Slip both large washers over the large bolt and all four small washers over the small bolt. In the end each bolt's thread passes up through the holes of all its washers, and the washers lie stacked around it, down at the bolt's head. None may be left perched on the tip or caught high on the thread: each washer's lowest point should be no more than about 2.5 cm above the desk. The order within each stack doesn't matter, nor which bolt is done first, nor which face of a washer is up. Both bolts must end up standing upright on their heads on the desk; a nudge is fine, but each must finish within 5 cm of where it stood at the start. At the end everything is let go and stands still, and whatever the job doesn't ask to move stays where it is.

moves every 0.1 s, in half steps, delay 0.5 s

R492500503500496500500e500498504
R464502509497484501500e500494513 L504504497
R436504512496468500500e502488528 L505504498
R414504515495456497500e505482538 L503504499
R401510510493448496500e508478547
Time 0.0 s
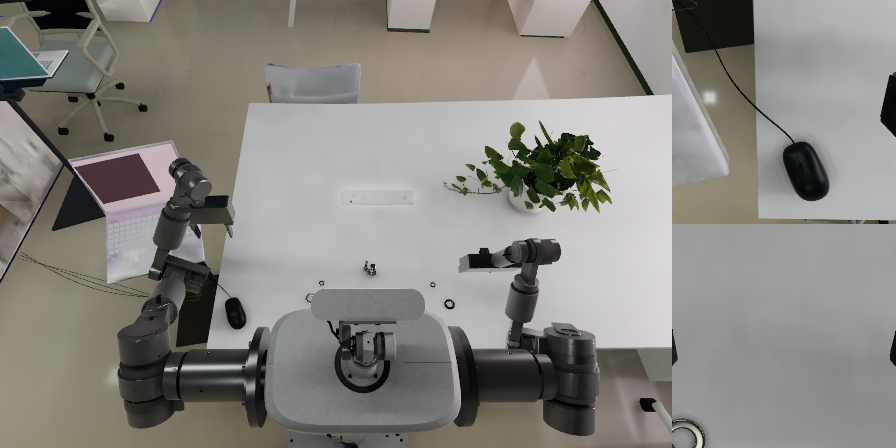C558 R616793386500596528600499503094e633778322 L401763400499600500600501505094e378743359

R399518500489444495500e510472552
R410524488486446493500e512468556
R426528478484448492500e513466554
R444532474483454489500e514464552
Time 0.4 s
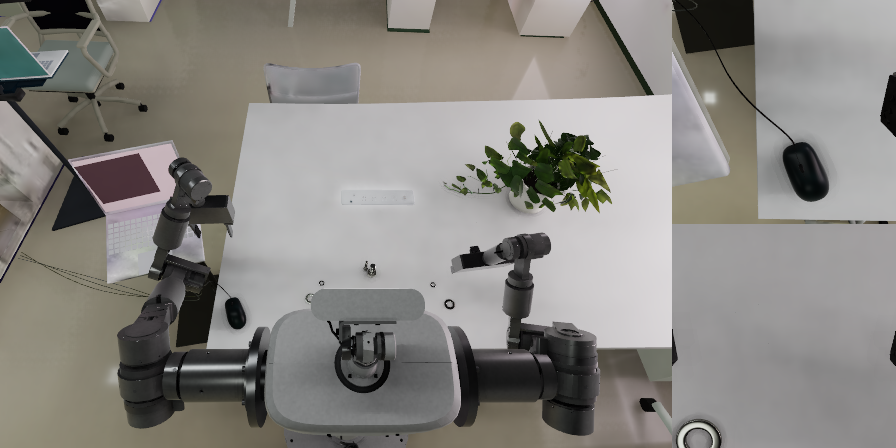C558 R607794388497596526598498518094e633776325 L401763400499600500600501505094e378743359

R462532469481462488500e511464548
R478526473482468491500e510468541
R489520478486478493500e510476530
R496510487491488495500e504484518
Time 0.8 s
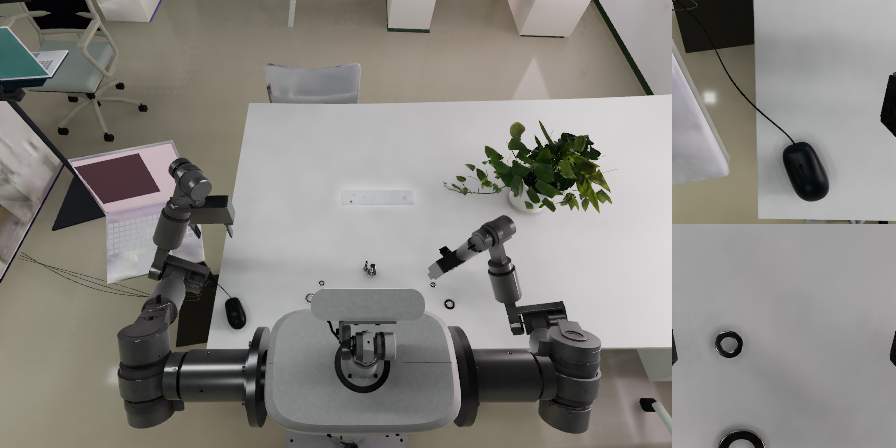C558 R588799387494598516584496555094e636771336 L401763400499600500600501505094e378743359

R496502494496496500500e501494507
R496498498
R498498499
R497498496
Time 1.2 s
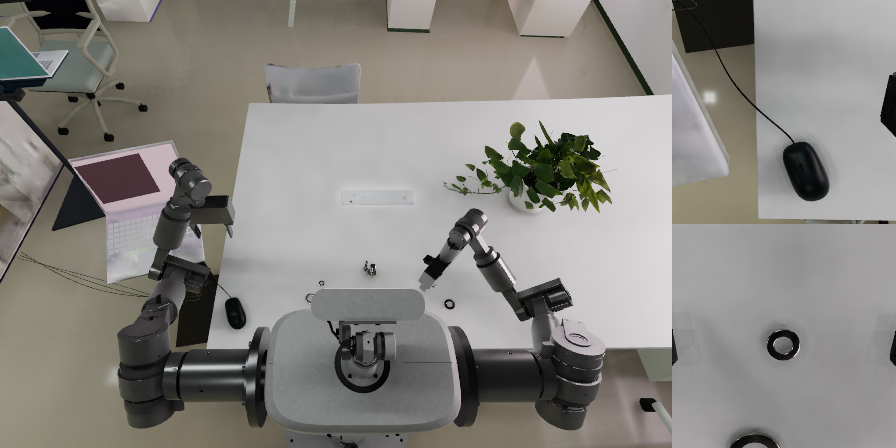C558 R581806381499600503566498575094e639765344 L401763400499600500600501504094e378743359

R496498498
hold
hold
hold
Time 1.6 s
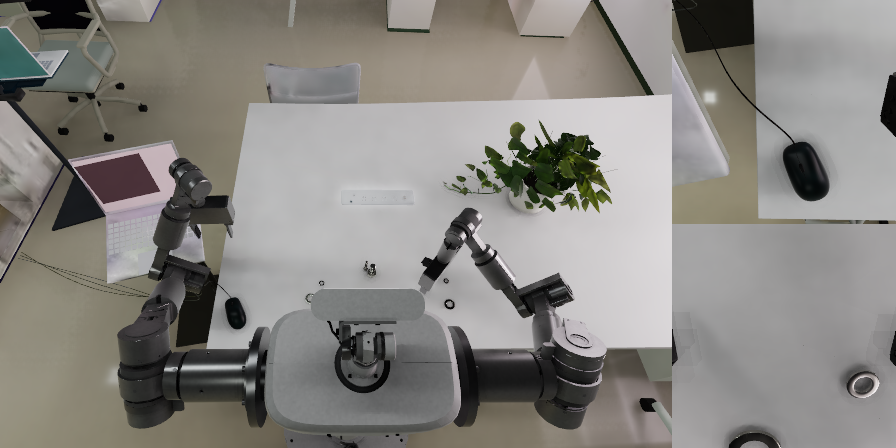C558 R582807380501600501564499577094e639763346 L401763400499600500600501504094e378743359

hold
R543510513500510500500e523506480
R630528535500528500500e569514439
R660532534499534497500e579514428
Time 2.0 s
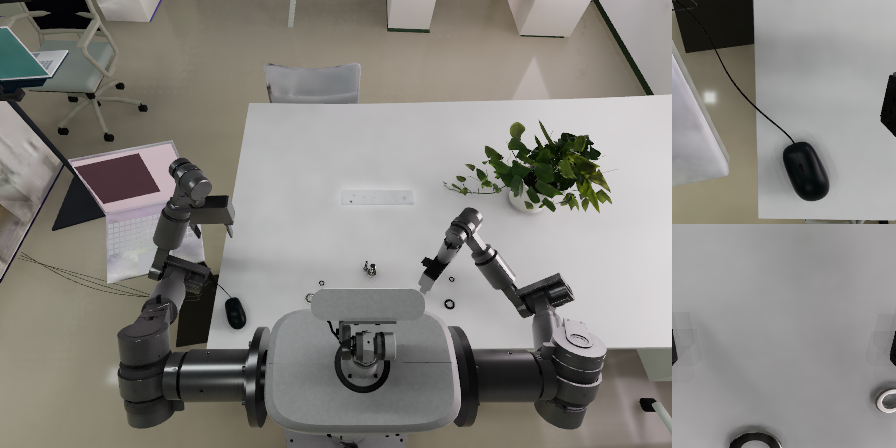C558 R581807380501600500564499577094e641763345 L401763400499600500600501504094e378743359

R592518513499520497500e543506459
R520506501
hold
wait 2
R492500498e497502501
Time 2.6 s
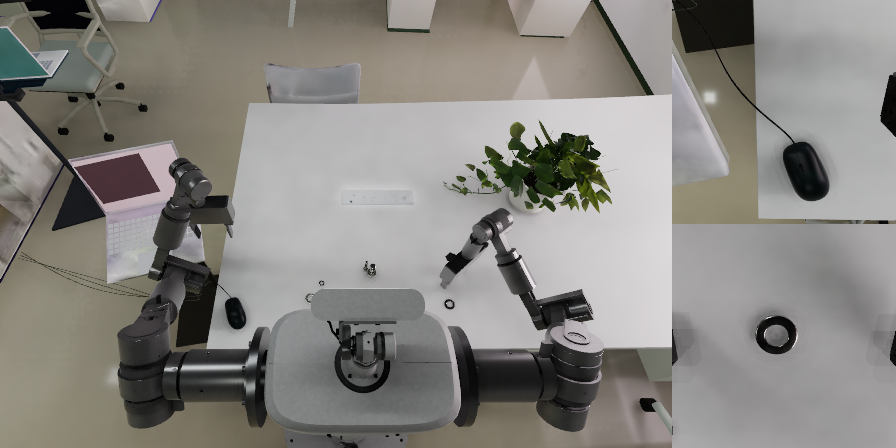C558 R604811386501600500576499565094e650765337 L401763400499600500600501504094e378743359

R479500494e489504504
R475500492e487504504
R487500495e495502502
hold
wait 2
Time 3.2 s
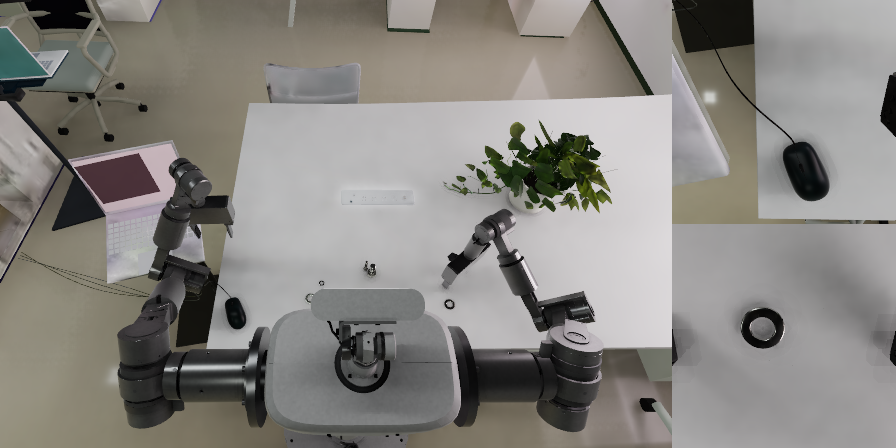C558 R603811386501600500576499565094e650765336 L401763400499600500600501504094e378743359

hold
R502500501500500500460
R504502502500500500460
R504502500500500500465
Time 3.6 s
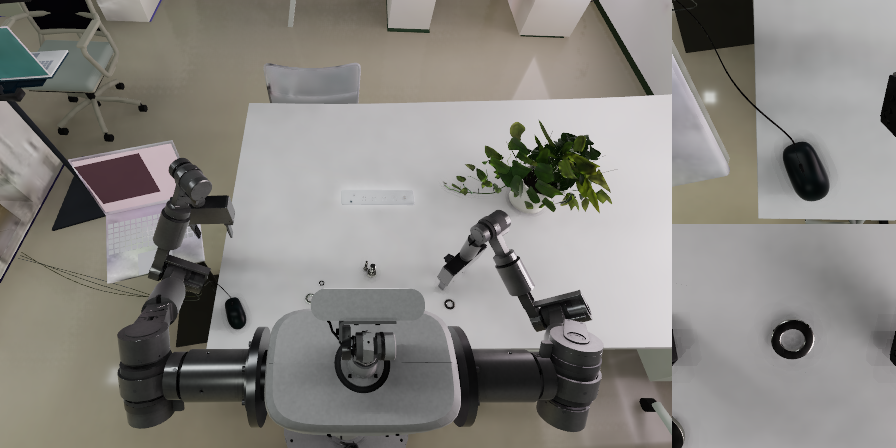C558 R601811385501600500576499565094e649765336 L401763400499600500600501504094e378743359

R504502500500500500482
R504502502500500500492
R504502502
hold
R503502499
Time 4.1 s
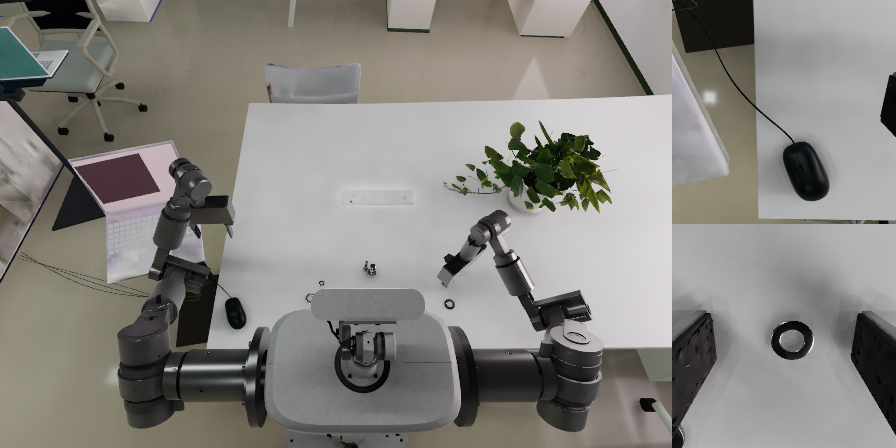C558 R601811385501600500576499565054e649765336 L401763400499600500600501504094e378743359

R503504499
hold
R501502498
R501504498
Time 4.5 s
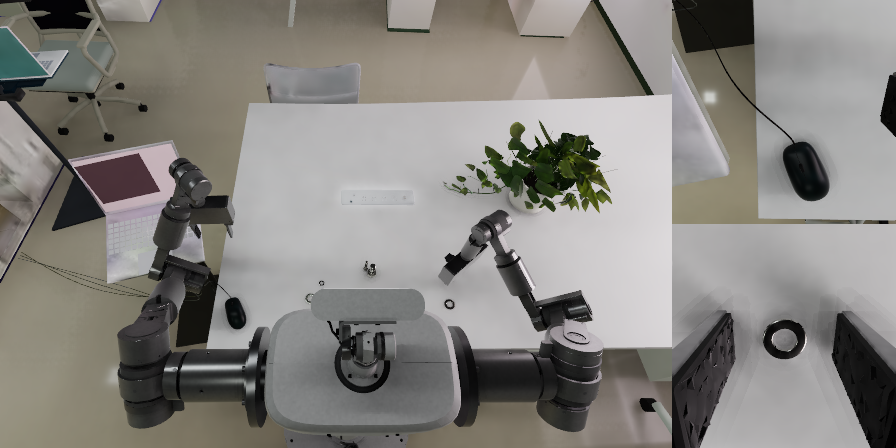C558 R601811385501600501576499565042e649765336 L401763400499600500600501504094e378743359

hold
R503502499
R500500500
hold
